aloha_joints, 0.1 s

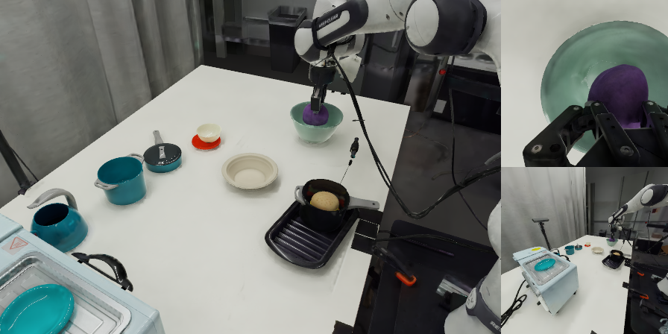R joints -47 42 1 -83 0 124 -51, 490 -525 91, -1 1 -100, -8 100 1, 34. Camera 257 481 682, 33 -71 -62, -91 -42 0
[-0.828, 0.727, 0.011, -1.445, -0.001, 2.163, -0.893, 0.38]

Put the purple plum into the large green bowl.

[-0.825, 0.746, 0.010, -1.473, -0.002, 2.225, -0.888, 0.00]
